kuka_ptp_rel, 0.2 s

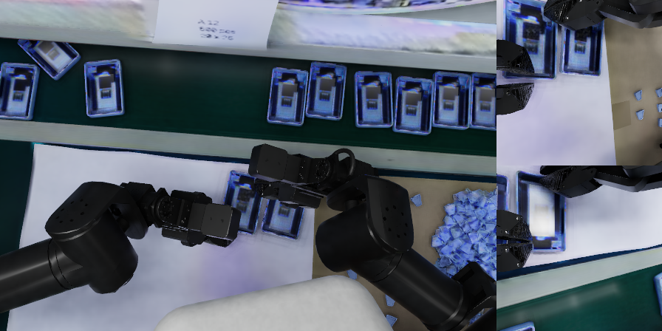R joints -15 -26 49 -127 33 67 70, 316 6 23, 7 50 -87, 99 -13 0, 0. L joints -12 52 -51 -140 -8 54 -56, 224 49 21, -8 -53 -85, -99 14 0, 10. Camera 185 18 953, 17 1 -98, 7 -100 0

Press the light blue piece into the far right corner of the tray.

R: PTP_REL {A1 -2.26, A2 -0.61, A3 1.24, A4 -2.95, A5 1.32, A6 4.14, A7 3.07}
L: PTP_REL {A1 -0.74, A2 0.49, A3 1.33, A4 -3.28, A5 0.34, A6 3.22, A7 -1.93}
L: GRIP(11.5)
